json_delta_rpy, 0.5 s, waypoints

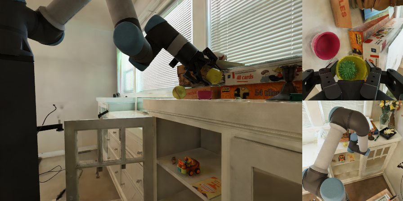R 561 -492 86, 58 -48 -66, 58 -33 74, 53. Camera 23 -746 21, 67 74 -3, 74 -67 -2

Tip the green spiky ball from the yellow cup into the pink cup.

{"arm": {"position": {"x": 11.1, "y": 11.9, "z": -7.6}, "rotation": {"roll": -19.3, "pitch": 19.3, "yaw": 20.1}, "grip": 0.16}}
